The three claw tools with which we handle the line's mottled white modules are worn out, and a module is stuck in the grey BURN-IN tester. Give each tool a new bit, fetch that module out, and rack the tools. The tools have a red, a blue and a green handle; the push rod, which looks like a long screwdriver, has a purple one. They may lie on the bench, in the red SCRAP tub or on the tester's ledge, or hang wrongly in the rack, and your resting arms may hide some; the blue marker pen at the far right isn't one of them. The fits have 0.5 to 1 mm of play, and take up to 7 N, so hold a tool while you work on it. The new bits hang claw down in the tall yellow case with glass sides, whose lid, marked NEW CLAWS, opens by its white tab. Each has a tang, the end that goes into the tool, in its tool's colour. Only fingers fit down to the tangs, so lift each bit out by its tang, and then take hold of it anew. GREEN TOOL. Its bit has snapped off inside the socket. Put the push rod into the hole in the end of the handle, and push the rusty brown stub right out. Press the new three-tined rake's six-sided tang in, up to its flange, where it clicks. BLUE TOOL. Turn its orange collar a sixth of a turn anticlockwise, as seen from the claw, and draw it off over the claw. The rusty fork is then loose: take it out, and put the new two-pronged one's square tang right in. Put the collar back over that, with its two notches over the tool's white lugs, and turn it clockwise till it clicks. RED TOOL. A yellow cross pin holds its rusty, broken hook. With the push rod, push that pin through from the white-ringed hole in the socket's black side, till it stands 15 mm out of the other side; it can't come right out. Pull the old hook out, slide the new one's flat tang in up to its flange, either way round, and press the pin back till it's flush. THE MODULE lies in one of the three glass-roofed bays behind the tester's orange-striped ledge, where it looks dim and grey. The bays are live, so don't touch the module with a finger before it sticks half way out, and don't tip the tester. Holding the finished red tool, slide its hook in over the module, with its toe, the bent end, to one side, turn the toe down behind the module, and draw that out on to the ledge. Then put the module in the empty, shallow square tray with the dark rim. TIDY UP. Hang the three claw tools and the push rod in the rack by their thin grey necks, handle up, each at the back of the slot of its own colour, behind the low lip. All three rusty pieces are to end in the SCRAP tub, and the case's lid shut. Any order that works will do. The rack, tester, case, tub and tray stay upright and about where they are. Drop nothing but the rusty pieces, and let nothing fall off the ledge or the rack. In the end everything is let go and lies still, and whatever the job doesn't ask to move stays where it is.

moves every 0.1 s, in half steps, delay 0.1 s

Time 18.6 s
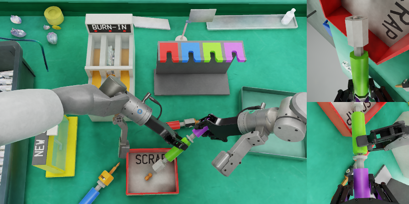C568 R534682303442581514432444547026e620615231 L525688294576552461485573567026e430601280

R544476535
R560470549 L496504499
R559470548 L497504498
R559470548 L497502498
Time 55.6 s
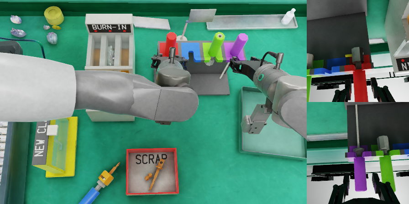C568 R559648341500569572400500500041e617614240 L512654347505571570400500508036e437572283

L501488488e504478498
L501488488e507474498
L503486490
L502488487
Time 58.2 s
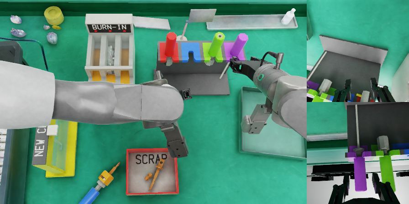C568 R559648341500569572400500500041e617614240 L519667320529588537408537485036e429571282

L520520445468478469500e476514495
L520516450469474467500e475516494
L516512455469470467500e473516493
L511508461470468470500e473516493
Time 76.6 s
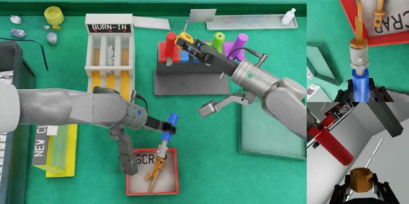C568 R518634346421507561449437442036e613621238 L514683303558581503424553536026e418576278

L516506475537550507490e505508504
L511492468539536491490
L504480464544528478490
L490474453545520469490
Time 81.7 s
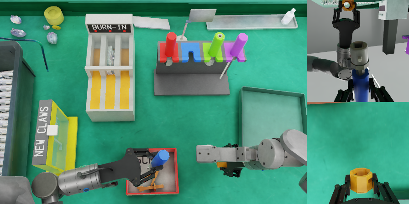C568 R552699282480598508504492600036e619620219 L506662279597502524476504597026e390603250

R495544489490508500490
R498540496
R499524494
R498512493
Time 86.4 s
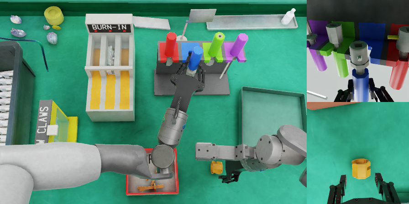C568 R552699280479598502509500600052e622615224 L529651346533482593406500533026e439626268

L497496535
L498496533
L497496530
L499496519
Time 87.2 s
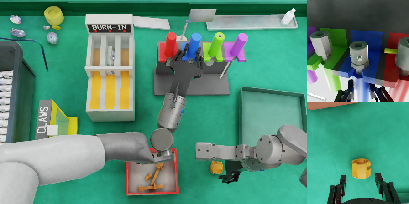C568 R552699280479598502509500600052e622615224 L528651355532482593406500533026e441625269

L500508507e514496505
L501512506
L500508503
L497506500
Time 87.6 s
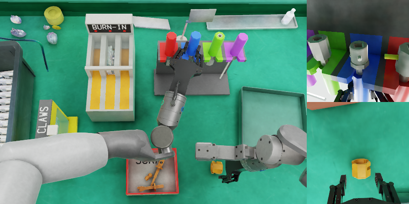C568 R552699280479598502509500600052e622615224 L529652356532481593406500533026e443625270

L498506499
L498506499
L498504499
L497504500
L497504500
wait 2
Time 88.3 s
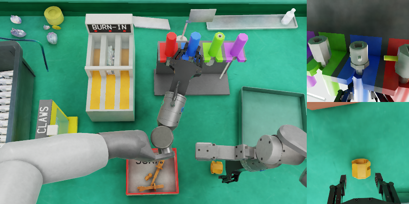C568 R552699280479598502509500600052e622615224 L528652356532481593406500533026e443625270

hold
hold
L500500500500500500514
L500500500500500500511
L500500500500500500509
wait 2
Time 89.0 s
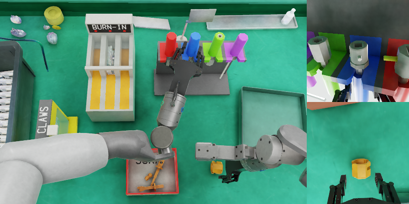C568 R552699280479598502509500600052e622615224 L528652356532481593406500533036e443625269

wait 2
L490504470
L479508440
L482512440
L489510455
L472498440487504491500
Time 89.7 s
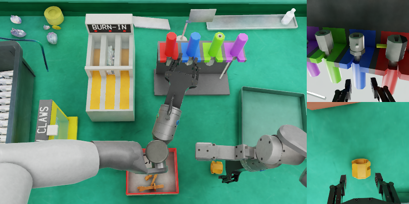C568 R552699280479598502509500600052e622615224 L525653347532481593405500533036e436625268

L454490417474508481500
L439480408463512470494
L430470409454514461494
L425468413456512455491
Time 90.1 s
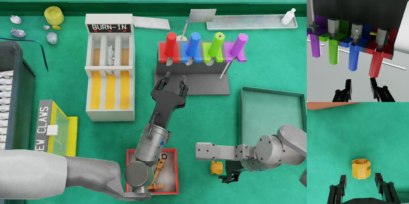C568 R552699280479598502509500600052e622615224 L514652331536496593409523535033e419622264

L423470416458510452494
L419482421463504448491e399470421
L416486426469500445493e410474409
L409502428471492441490
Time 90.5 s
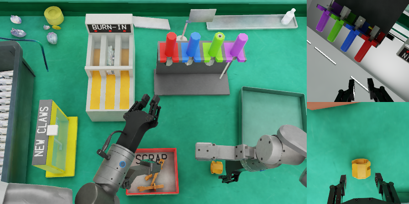C568 R552699280479598502509500600052e622615224 L497648312543509590432568526021e396614249

L403504433475486442493
L402522438483478445491
L393526443489470445494e469528363
L379544448495458446494e493548348
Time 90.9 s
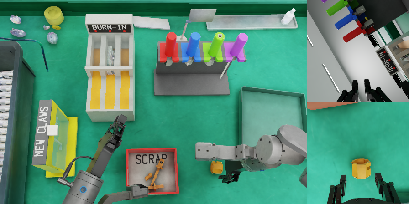C568 R552699280479598502509500600052e622615224 L481648302536504593458590512010e387614232

L366554453500446450500e515558347
L358572460507436460495e545574352
L356584466511430471500e573582357
L377586479512438487500e585576384
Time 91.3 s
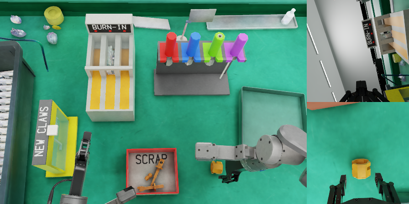C568 R552699280479598502509500600052e622615224 L458657296504494600485599506000e391624209

L406576493511452498500
L442550502509470502500
L464532501505480504500
L482514501503490502500e529514477
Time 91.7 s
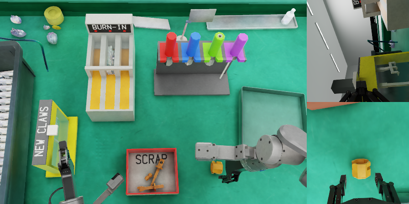C568 R552699280479598502509500600052e622615224 L441670294474486595485598510000e405636193

L494504501e516504482
L496502499
hold
hold
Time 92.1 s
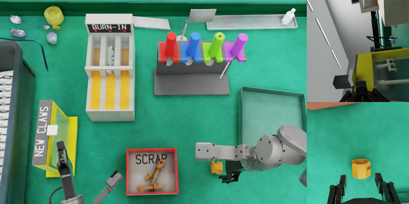C568 R552699280479598502509500600052e622615224 L440671294472486595484598510000e408637192

L490498520498502499500
L483498540
L484480538502502497500
L490472527504502495500
L495468514506500482500e506498482
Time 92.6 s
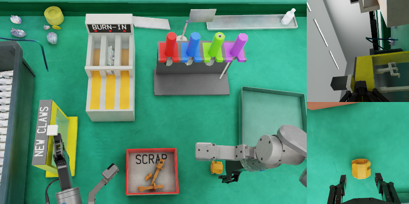C568 R552699280479598502509500600052e622615224 L438669300473487595486599509000e406637194

L498466506510498470500e518502469
L494468498510496465500
L493468500512498467500
L490468500512498467500
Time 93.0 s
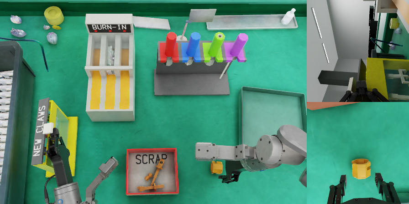C568 R552699280479598502509500600052e622615224 L437663301470487594507599516000e407636190

L486470499512498467500
L481472499512498467500
L480474497511496468500e514496471
L477476498513496469500e517498470
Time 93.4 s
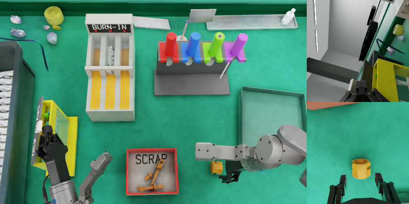C568 R552699280479598502509500600052e622615224 L434658301466487593530592524000e408635186

L474480498514496468500
L471484499514498468500
L471486499514498468500
L471490499513498472500
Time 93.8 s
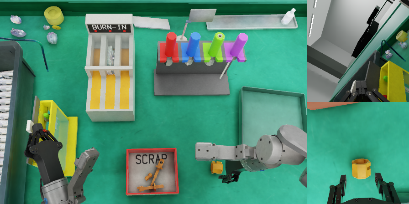C568 R552699280479598502509500600052e622615224 L429654301461487591551580533000e410635182

L474492498511498478500e517498477
L480496497509498482500e522500477
L487498498505498489500
L488500499504498491500
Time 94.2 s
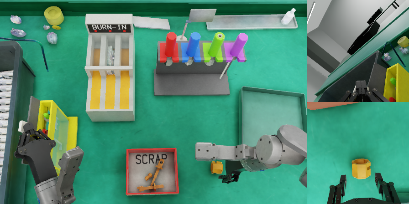C568 R552699280479598502509500600052e622615224 L425653300458487590562568539000e413634178

L486500499505498486500
L484500498506498485500e518502486
L486500499508498486500e520502483
L488502499504498491500
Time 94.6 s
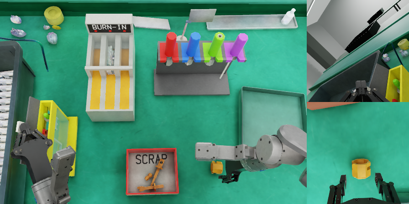C568 R552699280479598502509500600052e622615224 L422653300456487589568560543000e414634177

L494502498
hold
hold
hold
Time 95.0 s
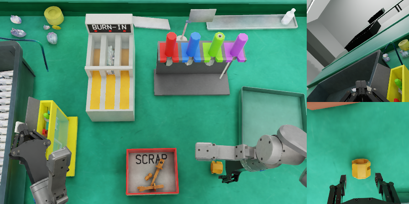C568 R552699280479598502509500600052e622615224 L421654300456487589569558543000e415634176

hold
L518490503
L535482506501502498500
L556478531495524486514
L567480554486544475506
L564474562486550475505
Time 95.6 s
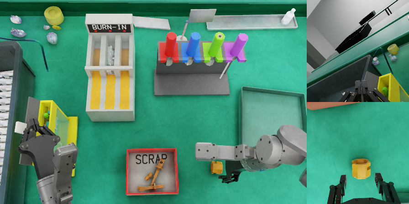C568 R552699280479598502509500600052e622615224 L430652305465495594578555532005e413634177

L561474562485552477500
L559472565485556479500
L559466568487560483500
L545462568490560490507e415442582
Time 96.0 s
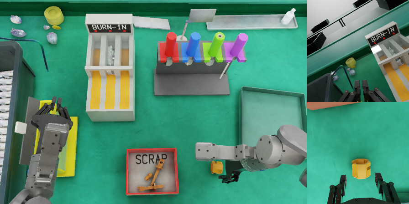C568 R552699280479598502509500600052e622615224 L444649317507511599591539490005e399626185

L532462568491560496507e422438589
L504454565492558511511
L475444564495554521507
L444450536487540538510
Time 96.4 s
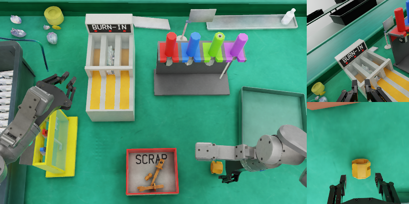C568 R552699280479598502509500600052e622615224 L451643329549521584577534446015e384612200

L421462506483528554507
L435490470476524557509e471392513
L450514450470518555505e490448500
L469530435465518551500
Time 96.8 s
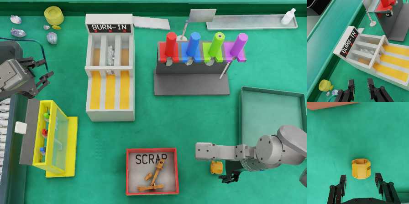C568 R552699280479598502509500600052e622615224 L438639327553552567548546426026e377592208

L479530430466518547500
L485540422461518546500
L488548415456518547500
L491552411457516545500
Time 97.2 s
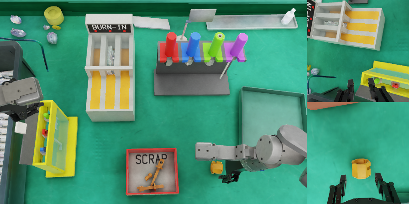C568 R552699280479598502509500600052e622615224 L434647311536584540523534409027e376583213

L492554410458512544500
L494552414459510539500
L494548421461510536500e537408592
L493534445474508525500e532440568
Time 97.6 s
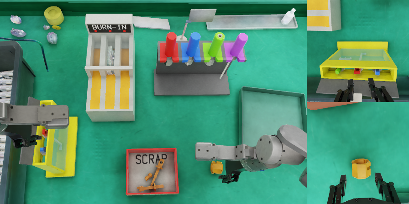C568 R552699280479598502509500600052e622615224 L433658292509599507508506401027e379566228

L493522465484506518500
L497512483492502507500
L498504496
hold
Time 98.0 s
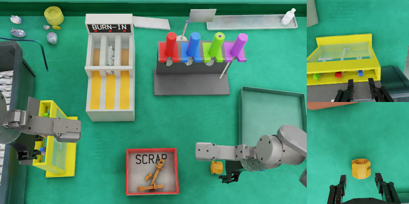C568 R552699280479598502509500600052e622615224 L432661287502600500505500400027e383559235

hold
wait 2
L496518499
L494532498
L495532494
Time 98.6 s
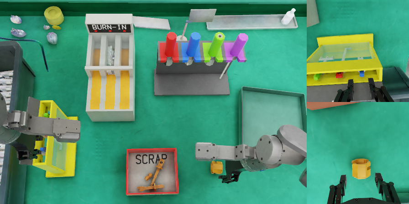C568 R552699280479598502509500600052e622615224 L431663288502600501505501400027e382560236

L498526496
L498524499
L500520497e496524505
L501510498e493526500
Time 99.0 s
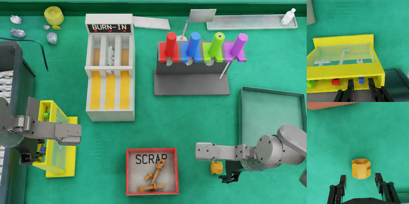C568 R552699280479598502509500600052e622615224 L430669287501600501505500400027e382562237

L502510497
L503514500
L500516500
L501516498
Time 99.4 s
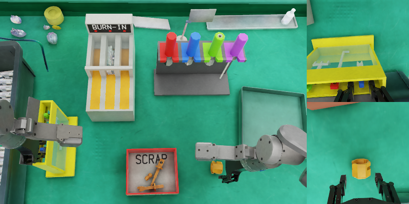C568 R552699280479598502509500600052e622615224 L431671287502600500505500400027e382565237

L501510498
L501504498497502500473e497516500
L502500501500502500473e497514498
L503502500500498500485
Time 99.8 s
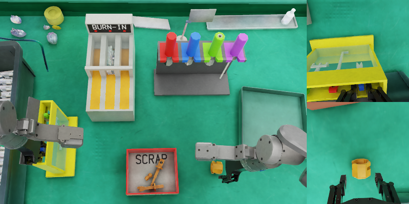C568 R552699280479598502509500600052e622615224 L431672287501600500504500400008e382567238

L501502498500500500493
L501502498500500500493
L501502498500500500493
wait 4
R493482510504498505500 L500486500
R487462521506496512500 L500470500
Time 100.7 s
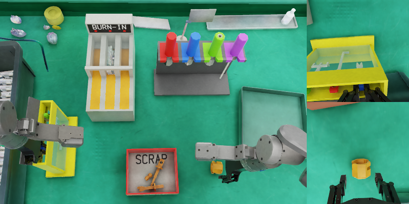C568 R552698280478597503509499600052e622614224 L431672287501600499505499400009e381567237

R477428538513492519491 L500450503
R470402550520488527491 L499442504
R467388558522486531488 L500436507
R470388557520488530492 L501432506
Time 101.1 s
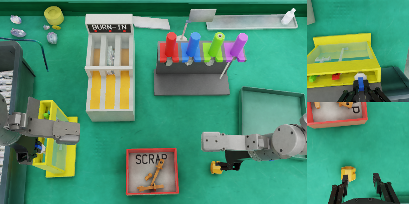C568 R546682288462592509503491600043e624610223 L431662287501600499505499400009e381565234

R469388559520488530489 L501430506
R468388561522488531493 L500430507
R475398558520490527500e505488511 L487416518507492490493
R478410551517492525500e501492516 L475404527513486479493e483510428
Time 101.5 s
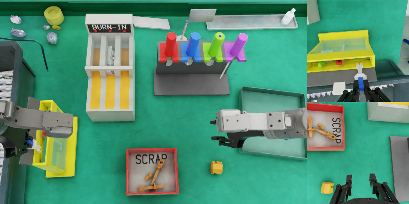C568 R538660299441579517497477597032e626607223 L430648287502600499505499400009e380564228

R486438537513494517500 L482412541520478463493e479552420
R492460524509496512500 L492420551524474453493
R495482511504498505500 L537456554523482445493
R499494504 L577486557524490443493
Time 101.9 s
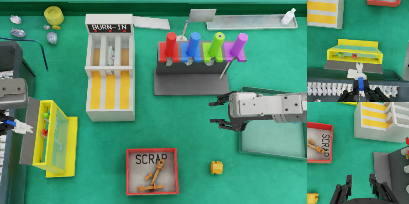C568 R536648305432570520496469595032e626607225 L429633294529595513520507402009e376576215

L603512546520498450493
L615522540518504456492
L619528530514508463492e509544522
L624528524513510465492e516552529
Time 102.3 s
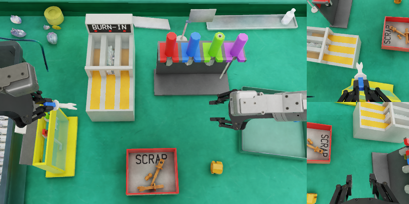C568 R536648305432570520496469595032e626607226 L450635305559576526525514404009e378598216

L619530520511512471492
L624526517511514471492
Re503490502 L624520514513514472492
Re503488502 L623522508512514474492e543566539
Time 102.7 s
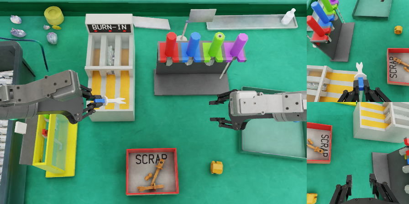C568 R535648305431570520496469595032e626607226 L475640309576559527520518404009e384612223

L625522502511516475492e545556540
L624524497509516477492
L625526492511518478492
L622528486511518478492
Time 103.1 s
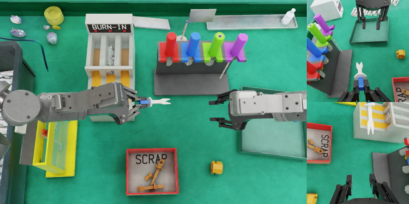C568 R535648305431570520496469595032e626606226 L504646309589541521511526404009e395626231

L608526485509516482492e551536532
L596526484509514484492e545526533
L564520490507510490492
L540514492502508494492
